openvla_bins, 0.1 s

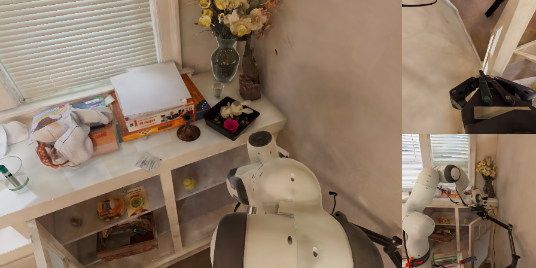R 269 221 992, 29 62 73, -96 16 25, 0. Camera 749, 0 -69 -72

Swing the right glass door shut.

117 125 132 137 124 128 1
